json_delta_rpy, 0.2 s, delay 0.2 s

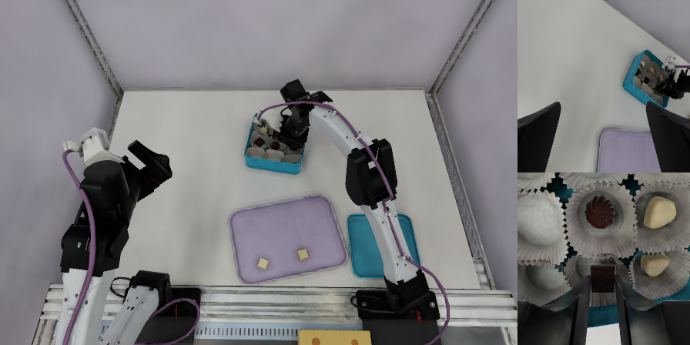R 480 -52 44, 20 31 -93, 97 -22 13, 24. L 231 290 311, 92 10 -37, 27 -85 46, 86. Camera -160 18 965, 50 3 -86, 2 -100 -3

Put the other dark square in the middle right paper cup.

{"right": {"position": {"x": -0.8, "y": -0.9, "z": -1.0}, "rotation": {"roll": -0.5, "pitch": 0.0, "yaw": -0.4}, "grip": 0.43}}
